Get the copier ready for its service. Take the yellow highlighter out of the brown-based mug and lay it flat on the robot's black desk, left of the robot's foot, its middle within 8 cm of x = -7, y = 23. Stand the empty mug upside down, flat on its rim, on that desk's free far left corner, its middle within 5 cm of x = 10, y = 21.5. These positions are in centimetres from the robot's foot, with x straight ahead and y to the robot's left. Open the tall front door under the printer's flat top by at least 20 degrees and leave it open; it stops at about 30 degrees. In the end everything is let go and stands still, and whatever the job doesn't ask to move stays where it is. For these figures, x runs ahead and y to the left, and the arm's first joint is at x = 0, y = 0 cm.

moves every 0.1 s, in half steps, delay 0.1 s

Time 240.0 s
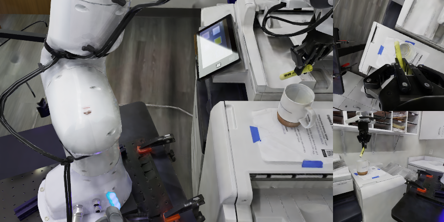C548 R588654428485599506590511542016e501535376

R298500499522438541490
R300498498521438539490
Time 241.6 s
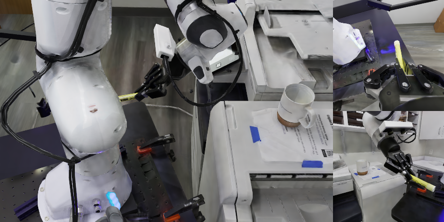C548 R476673422425564484489511599016e486530380

R337564466512462523490
R353568470510468519490
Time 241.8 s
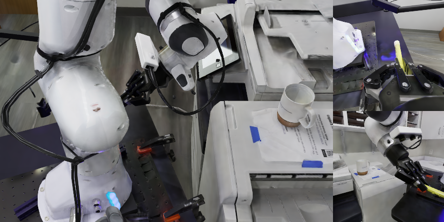C548 R464678419423560478478507597016e488531384

R367572471508476516490
R391572474504484512490
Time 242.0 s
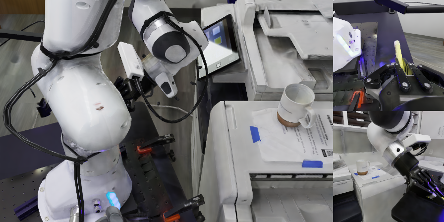C548 R453683416423558473469503595016e491534389

R411570477503492510490
R430560483501496506490
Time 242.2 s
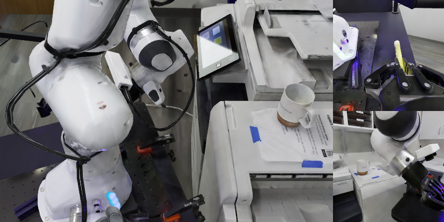C548 R445689414423557470465501594016e494538394

R444550489
R459536495
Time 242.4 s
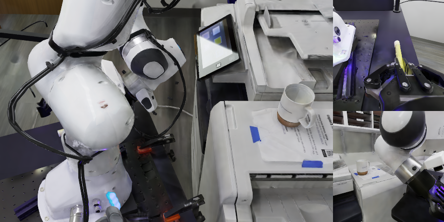C548 R440694412423556470464501593016e497542398

R468526499
R478514505
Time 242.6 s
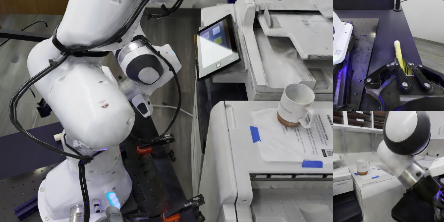C548 R437697410423555470464501593016e500545401

R486504507
R490500512
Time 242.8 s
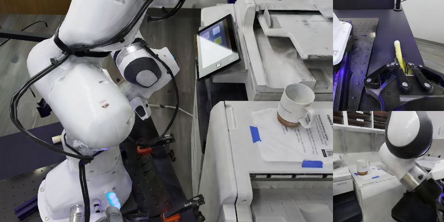C548 R436698410422555469464501593016e501547402

R492500511
R492500511
R492500511
R494500510
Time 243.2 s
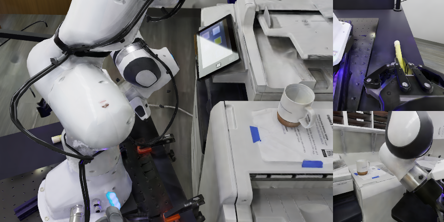C548 R436698410422555469464501593016e501547402

R496500509
R498500505
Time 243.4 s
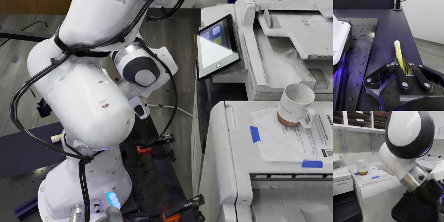C548 R435698410422555470464500593016e501547402

R500500504
hold
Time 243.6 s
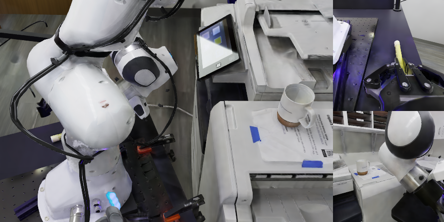C548 R435698411422555470463500593016e501547402

hold
R501500502498502501526
R501500502498502501526
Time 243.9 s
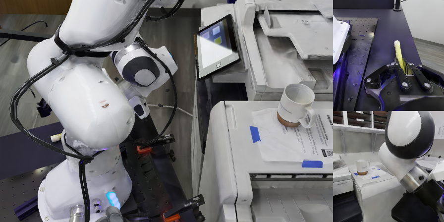C548 R435698411422555470463500593016e501547403

R501500502498502501526
R501500502498502501517
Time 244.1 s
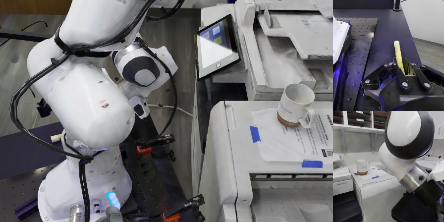C548 R435698411422555470464500593030e501547403

R519470506500502500507
R537442510
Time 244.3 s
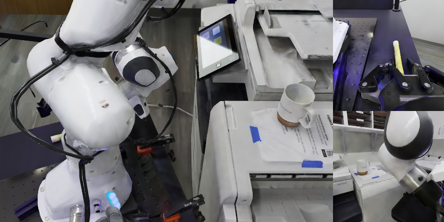C548 R435698412422555470464500593043e501548403

R581402525500506500500
R623370535499508498500
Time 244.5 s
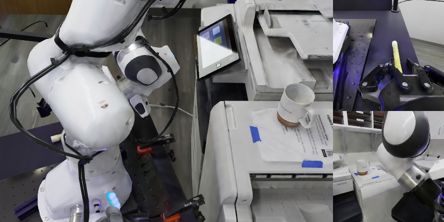C548 R437695414421554471466500594042e500546401

R665368534498520496500
R690376526498534496500
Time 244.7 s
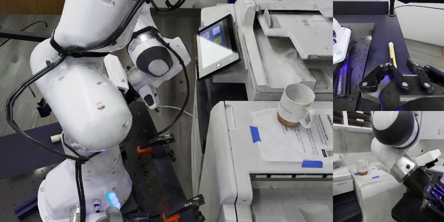C548 R445688418419552475470499595042e498540394

R700396510499552498500
R700410498498564501500
